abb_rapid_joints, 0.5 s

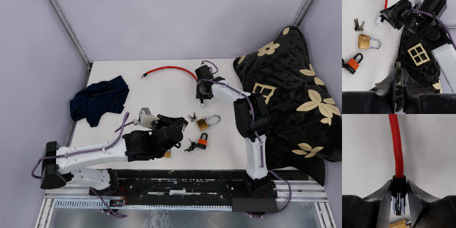R joints 24 122 91 -27 11 24, 467 -111 57, 55 4 -83, -2 -100 -7, 25. L joints -74 71 60 -29 -53 -105, 208 4 267, 89 -22 -40, 29 -41 87, 8. Camera -163 2 965, 50 5 -87, 2 -100 -4
T_ROB_R: MoveAbsJ [24.2,122.5,91.4,-26.9,10.8,23.7], vmax, fine, tool0;
T_ROB_R: g_MoveTo 25.3;
T_ROB_L: MoveAbsJ [-73.7,70.9,59.7,-29.4,-52.6,-104.7], vmax, fine, tool0;
T_ROB_L: g_MoveTo 8.0;

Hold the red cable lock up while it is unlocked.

T_ROB_R: MoveAbsJ [25.0,126.3,90.5,-24.7,16.8,26.0], vmax, fine, tool0;
T_ROB_R: g_MoveTo 0.0;
T_ROB_L: g_MoveTo 0.0;
